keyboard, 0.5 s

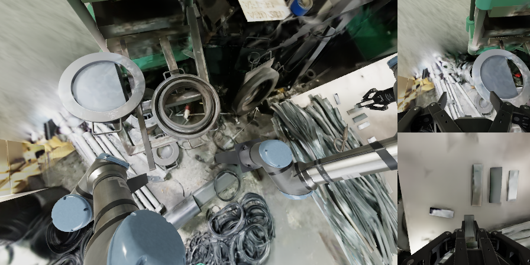R 1059 663 325, 0 100 -1, 37 -1 -93, 21. L -507 354 173, -10 90 43, 97 -1 26, 88. Camera 759, 12 97 20, 99 -12 0

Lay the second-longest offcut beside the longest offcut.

R> d67 f1 s84 x20
